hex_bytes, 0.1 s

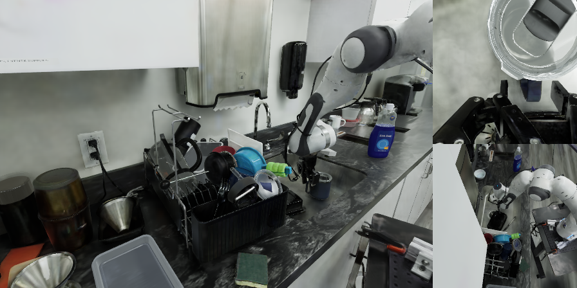R 425 550 921, 17 98 4, 23 0 -97, 53. Camera 622, 0 35 94, 100 1 0

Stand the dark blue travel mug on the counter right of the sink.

7FC8197F27FC800811DD2
